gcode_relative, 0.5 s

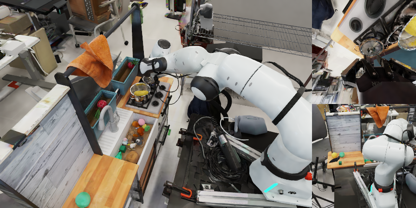R 704 -521 104, 38 -29 -88, 60 80 0, 46. Camera 279 460 926, 25 -65 -72, -93 -36 0

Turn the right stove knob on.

G91 G1 X-11.8 Y9.2 Z19.1
